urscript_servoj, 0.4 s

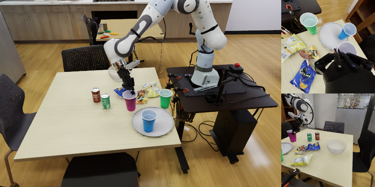R joints 10 32 -1 -106 28 114 14, 523 187 163, -39 38 -84, 45 88 18, 7. Camera 578 1133 859, -9 -80 -60, -99 11 0
servoj([0.1703, 0.5539, -0.0117, -1.8572, 0.4974, 1.9981, 0.2453])
rq_move(233)

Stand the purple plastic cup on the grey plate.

servoj([0.1975, 0.3534, 0.0289, -2.1857, 0.5422, 2.1535, 0.1779])
rq_move(235)
